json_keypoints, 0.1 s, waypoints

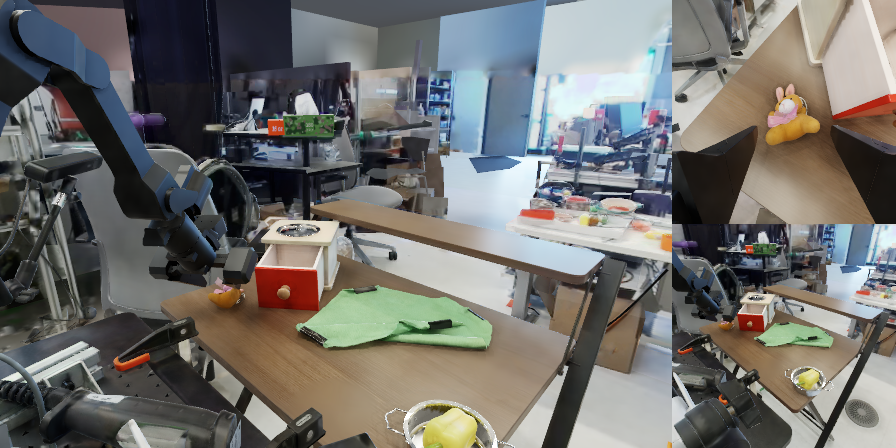R 394 276 56, 53 29 -79, 54 -84 5, 68. Camera 89 -367 368, 66 70 -28, 73 -69 0
{"arm": {"points": [330.0, 240.5, 151.8, 369.9, 312.6, 54.2, 417.5, 239.1, 58.7]}}

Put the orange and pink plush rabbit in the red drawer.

{"arm": {"points": [340.9, 252.6, 139.3, 381.7, 321.8, 39.1, 427.9, 243.0, 45.3]}}
